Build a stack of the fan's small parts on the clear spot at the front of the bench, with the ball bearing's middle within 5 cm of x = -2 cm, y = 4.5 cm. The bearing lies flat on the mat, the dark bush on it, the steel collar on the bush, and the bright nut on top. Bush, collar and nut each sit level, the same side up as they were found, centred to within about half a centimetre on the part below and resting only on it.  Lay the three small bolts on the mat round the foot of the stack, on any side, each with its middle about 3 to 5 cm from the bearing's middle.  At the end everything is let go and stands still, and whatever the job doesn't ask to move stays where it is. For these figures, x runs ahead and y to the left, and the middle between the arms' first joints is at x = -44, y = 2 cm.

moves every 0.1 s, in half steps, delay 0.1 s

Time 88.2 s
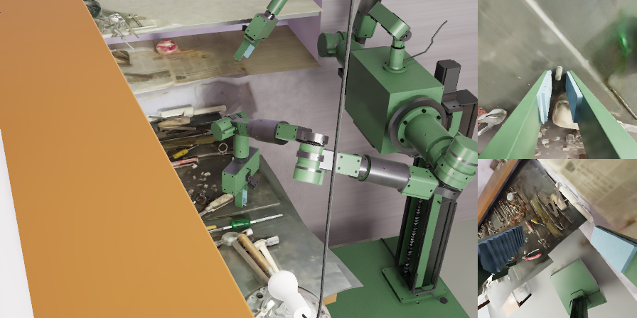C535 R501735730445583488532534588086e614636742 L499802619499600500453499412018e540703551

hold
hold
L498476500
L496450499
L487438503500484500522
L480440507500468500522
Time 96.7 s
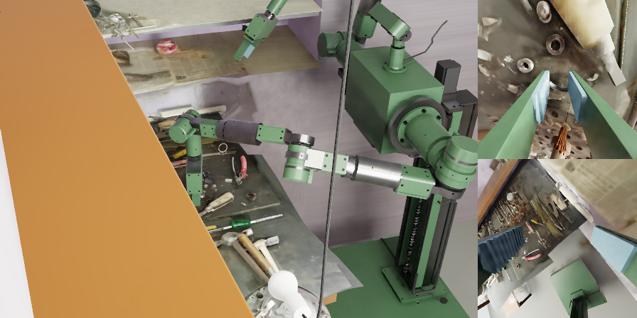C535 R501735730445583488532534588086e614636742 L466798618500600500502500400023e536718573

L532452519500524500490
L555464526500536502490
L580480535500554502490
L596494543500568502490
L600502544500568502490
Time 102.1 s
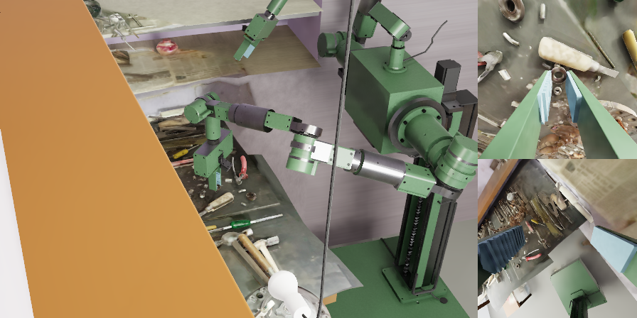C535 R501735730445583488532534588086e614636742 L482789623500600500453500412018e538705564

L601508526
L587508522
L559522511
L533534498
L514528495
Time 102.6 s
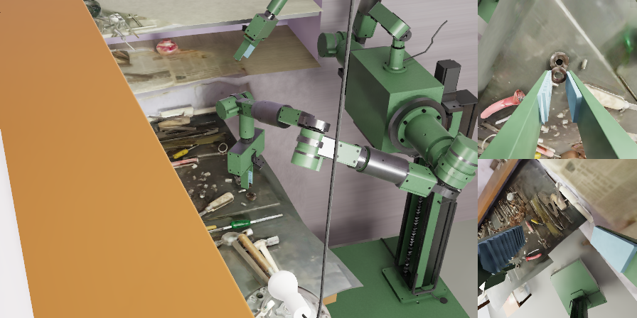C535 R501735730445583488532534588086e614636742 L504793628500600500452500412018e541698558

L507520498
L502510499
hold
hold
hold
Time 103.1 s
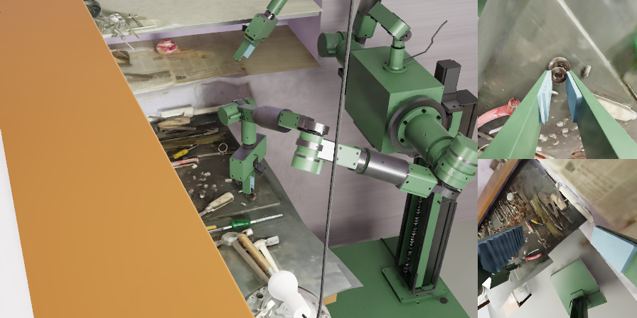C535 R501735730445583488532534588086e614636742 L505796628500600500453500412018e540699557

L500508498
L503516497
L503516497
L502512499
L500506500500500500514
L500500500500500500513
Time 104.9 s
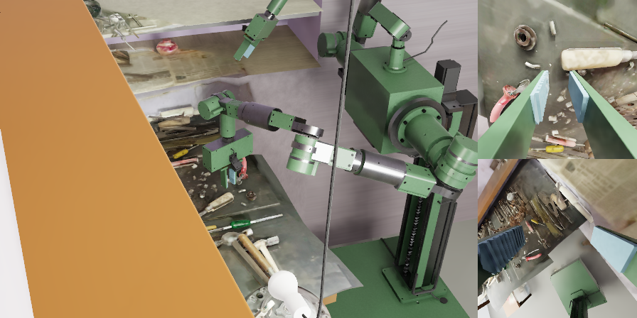C535 R501735730445583488532534588086e614636742 L487791628500600500417500444025e538706564

L422516507500562500500
L435518510500544498500
L459522506500526498500
L483528504500510498500
L492524498
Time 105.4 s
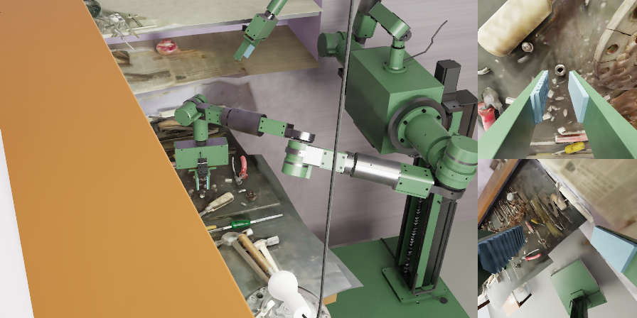C535 R501735730445583488532534588086e614636742 L469796629500600500401500486025e536721580

L499522496
L501512496
hold
hold
hold
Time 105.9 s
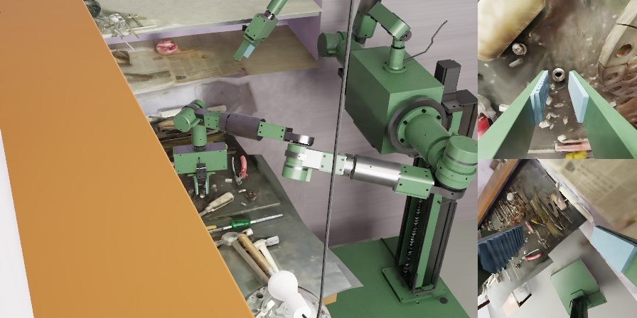C535 R501735730445583488532534588086e614636742 L469798629500600500401501486025e536723581

L500508498
L499516496
L499516496
L501512496
L502506499500500502474
L500502500500500502474
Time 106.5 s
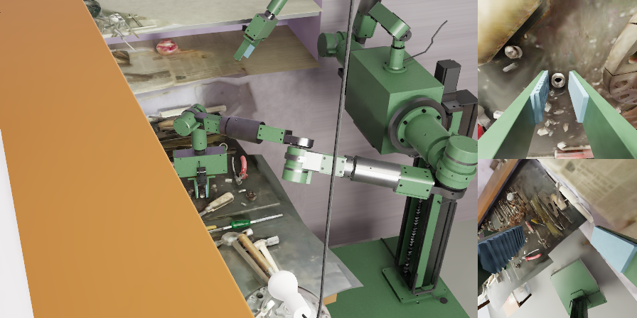C535 R501735730445583488532534588086e614636742 L469801628500600500401500486020e536724580

L498500500500500500485
L500500500500500500485
L502500500500500500485
hold
hold
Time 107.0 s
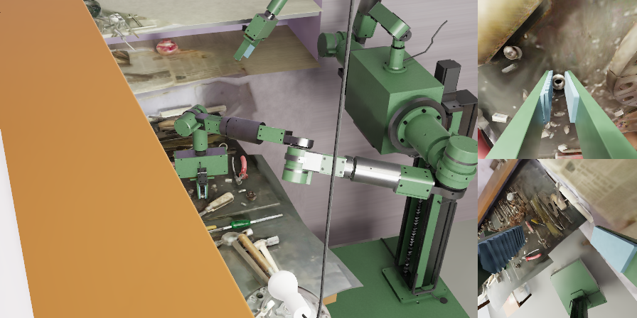C535 R501735730445583488532534588086e614636742 L470802628500600500401500486015e536723578

hold
L504476501
L509454504
L541448502
L575452498
L601460493
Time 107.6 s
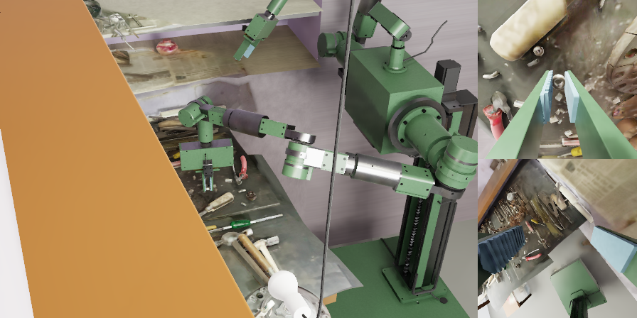C535 R501735730445583488532534588086e614636742 L476794629500600500401500486015e536716573

L617470493
L609482493
L597490494
L564512492
L535532490
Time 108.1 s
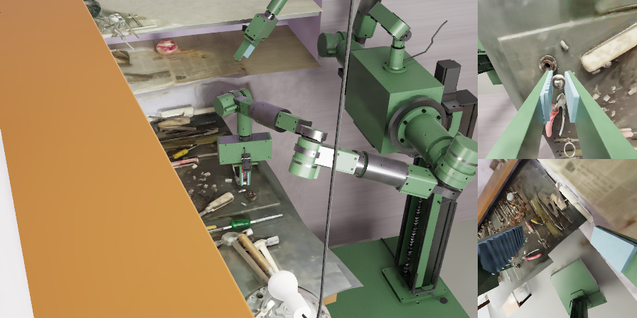C535 R501735730445583488532534588086e614636742 L503789628500600500401500486015e539703556

L516532494
L507522496
L500510498
hold
hold
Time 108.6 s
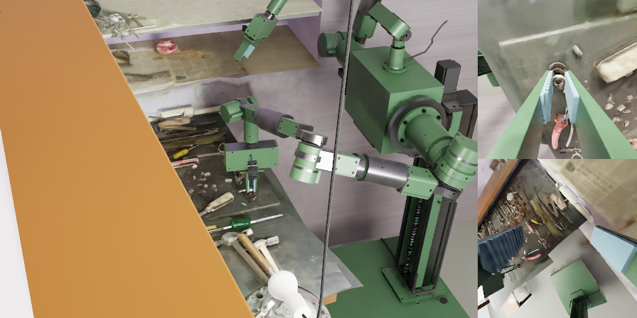C535 R501735730445583488532534588086e614636742 L506795626500600500401500486015e539704553

hold
L502508499
L502516499
L502514499
L502510499
L500504498500500500514
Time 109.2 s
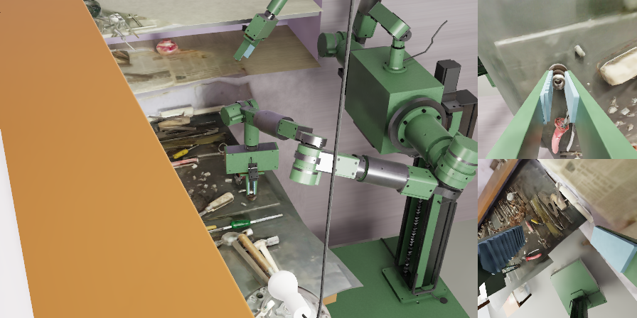C535 R501735730445583488532534588086e614636742 L507797626500600500401500486015e539705553

L500502500500500500510
hold
hold
hold
hold
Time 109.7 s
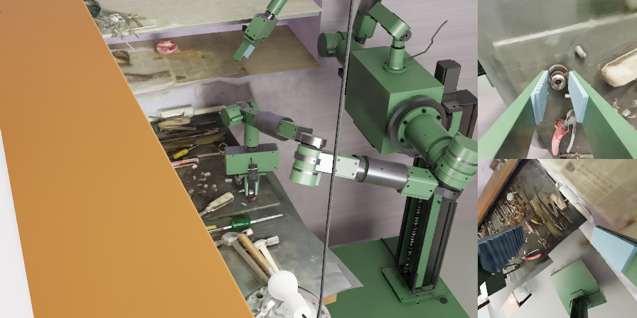C535 R501735730445583488532534588086e614636742 L507797626500600500401500486025e539705553

L496476499
L494452500
L468450490500490500492
L442460475500480500492
L417486462500464500500
L397506457500452500500
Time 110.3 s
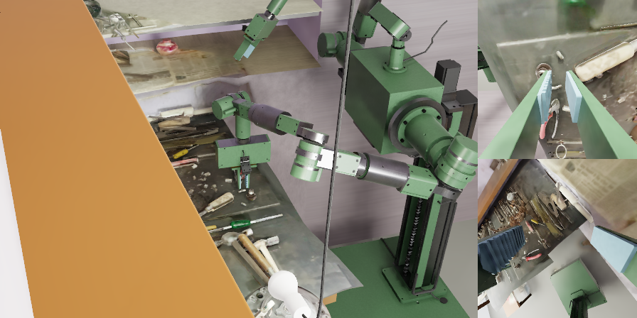C535 R501735730445583488532534588086e614636742 L498788623500600500403500475018e539703553

L388514455500448498500
L388512455500446498500
L403518459500456500500
L418522467500468500500
L450530477498480500500
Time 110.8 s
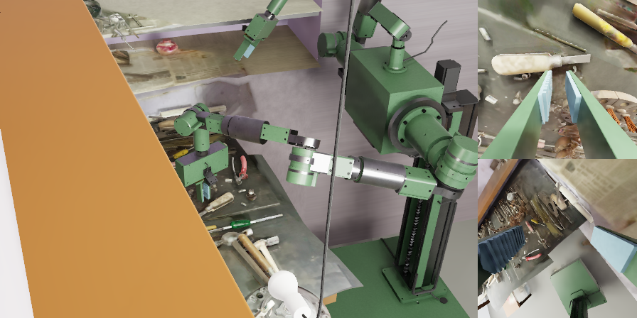C535 R501735730445583488532534588086e614636742 L469791610500600500423500436017e536712561

L477538486498490500500
L494532490
L503524495
L503510497
hold
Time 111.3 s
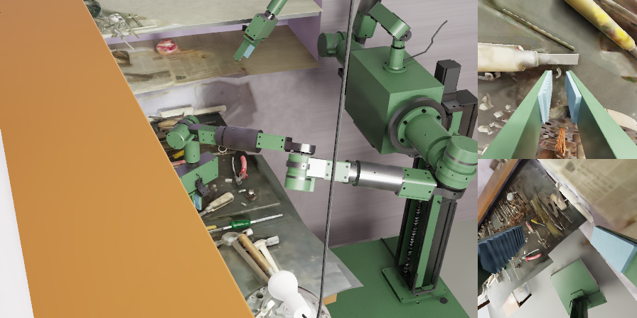C535 R501735730445583488532534588086e614636742 L465798607500600499428500431017e535719565

hold
hold
L502510500
L502520499
L501520496
L500514498
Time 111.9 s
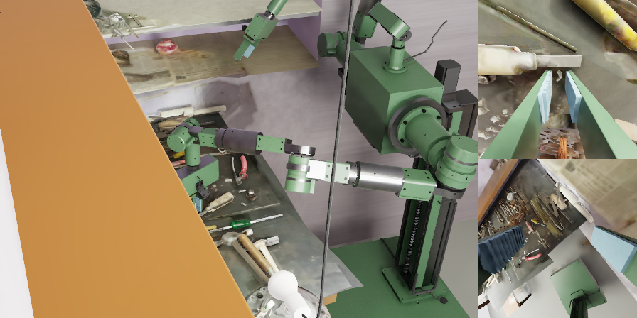C535 R501735730445583488532534588086e614636742 L465801607500600499428500431017e535720564

L500506500500500500482
L500502500500500500482
hold
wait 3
L501476502
L500452506502500500496
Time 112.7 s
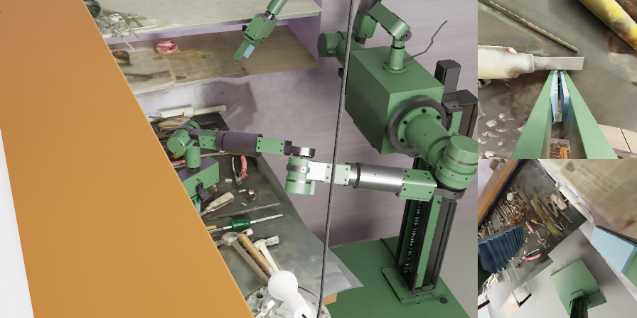C535 R501735730445583488532534588086e614636742 L466801607500600499428500431004e535720563

L515442508
L532444506
L563466514
L587488524
L602502528
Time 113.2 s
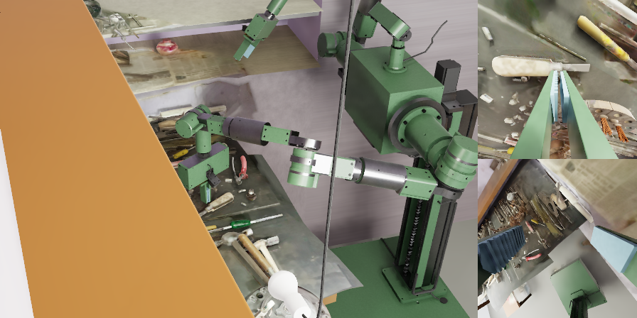C535 R501735730445583488532534588086e614636742 L476791610500600500428500431004e537710557

L610508530
L612510531
L610510530
L591516523
L574520517
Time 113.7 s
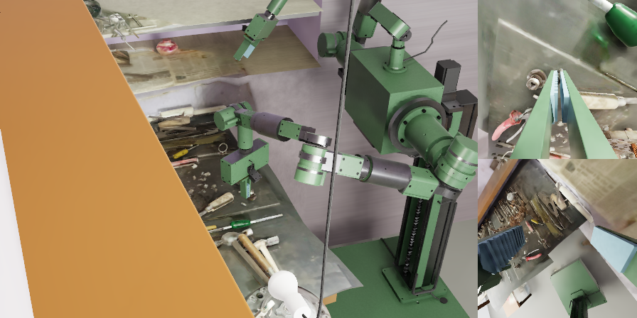C535 R501735730445583488532534588086e614636742 L505794619501600500428500431004e541701548

L546530506
L526538496
L509530496
L505520497
L502510499500500500517
